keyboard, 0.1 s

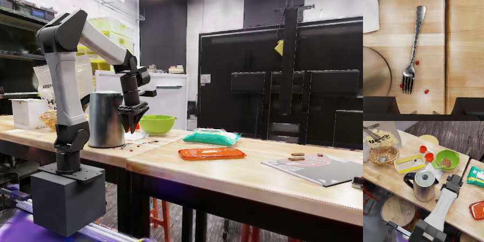R -192 169 912, 11 96 24, 87 2 -50, 25. Camera 252, 0 14 99, 100 -2 0

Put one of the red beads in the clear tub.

> d1 f3 w1 x1
